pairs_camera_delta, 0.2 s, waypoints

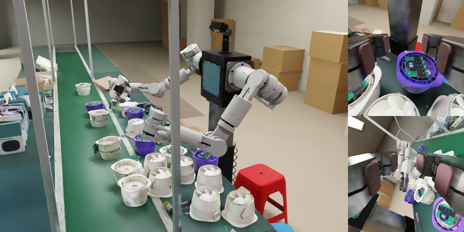R -299 -123 1926, 34 32 -88, -48 87 13, 49. L 135 126 1746, 55 9 83, 81 17 -56, 80. Camera 908, 0 -94 -34

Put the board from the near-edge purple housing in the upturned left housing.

R: position x=+0 y=+0 z=+0 grip=-2 | L: position x=+23 y=+9 z=+9 rotation rx=+2.5 ry=+2.1 rz=+1.3 grip=-1
